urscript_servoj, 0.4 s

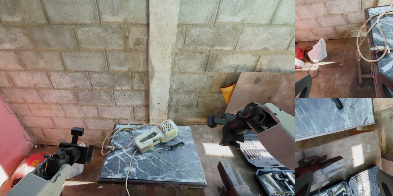R joints -25 -48 24 113 35 -45 83, 582 -256 212, 41 14 -90, 90 -22 37, 90. L joints -7 41 -2 -118 48 54 -26, 560 366 139, 76 8 -64, -3 -99 -17, 89. Torso joints -59. Base. Camera 154 60 708, 82 1 -58, 1 -100 -1
servoj([-0.4449, -0.8386, 0.4220, 1.9666, 0.6192, -0.7847, 1.4550]) # right
rq_move(1) # right
servoj([-0.1254, 0.7077, -0.0343, -2.0627, 0.8456, 0.9441, -0.4530]) # left
rq_move(2) # left
set_torso([-0.059])
set_base([0.000, 0.000, 0.0000])

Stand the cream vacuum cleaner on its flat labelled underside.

rq_move(4) # right
set_base([0.004, 0.000, 0.0000])
